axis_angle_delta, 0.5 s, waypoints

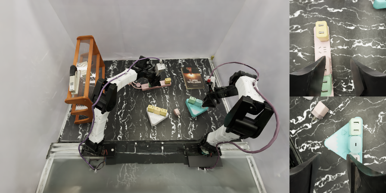R 250 -331 146, 19 68 -71, 86 -46 -22, 51. L 433 -76 112, 11 -85 -52, -99 -14 1, 45. Camera -121 9 845, 51 2 -86, 0 -100 -3

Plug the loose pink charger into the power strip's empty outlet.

right position: -8.1 3.6 -0.2; rotation: -0.33 0.93 -0.17 33.0; gripper: 5.2
left position: 1.4 0.5 0.0; rotation: -0.06 0.03 1.00 2.3; gripper: 4.5
